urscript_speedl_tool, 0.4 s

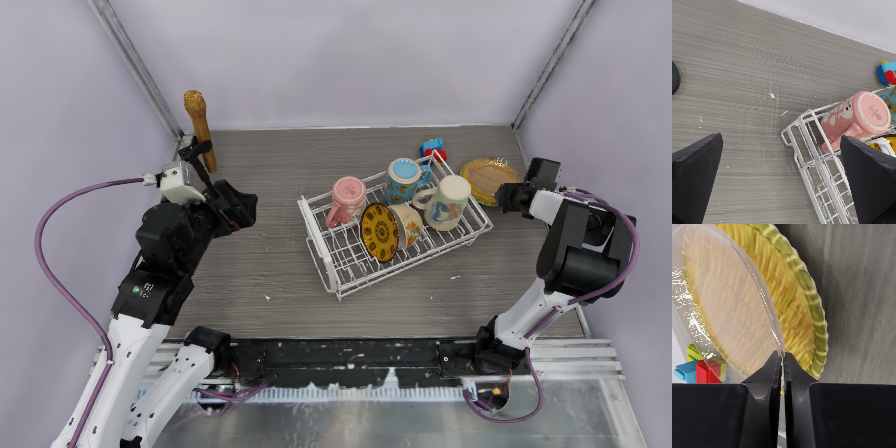R 447 804 544, 25 77 59, -1 61 -79, 3. L -223 568 377, 14 25 96, 92 -39 -3, 89. Camera 856, -2 87 49, 100 2 0

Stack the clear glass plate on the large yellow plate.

speedl(in_tool([-0.001, 0.004, 0.004, 0.00, 0.00, 0.00]), a=5) # right
rq_move(255) # right
speedl(in_tool([0.000, 0.000, 0.000, 0.00, 0.00, 0.00]), a=5) # left
rq_move(0) # left
